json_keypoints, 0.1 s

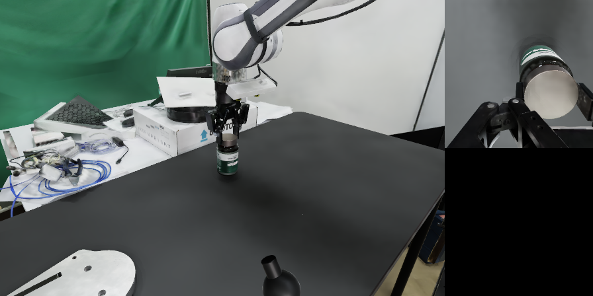R 711 75 129, -1 1 -100, 13 99 1, 54. Camera 198 621 463, 63 -64 -44, -72 -70 0
{"arm": {"points": [711.7, 73.7, 249.0, 706.2, 37.8, 128.8, 715.7, 111.5, 129.3]}}

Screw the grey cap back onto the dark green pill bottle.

{"arm": {"points": [702.4, 104.0, 261.4, 699.7, 87.8, 141.3, 704.1, 121.5, 141.5]}}
